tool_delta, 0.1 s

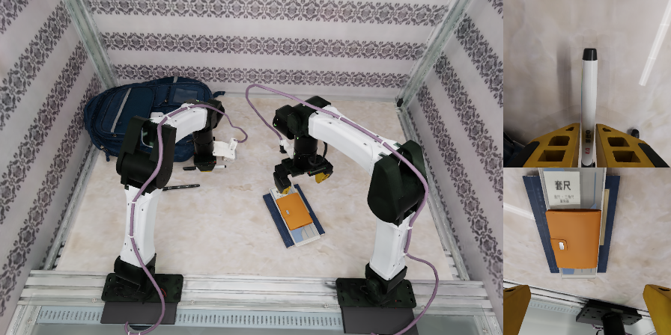R 159 731 442, 8 98 -18, 93 -1 37, 92. L -124 834 570, -2 100 -3, 9 -3 -100, 9. Camera 870, 2 83 56, 100 -3 0

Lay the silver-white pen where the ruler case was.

R500500500500500500501 L446519466502503452491
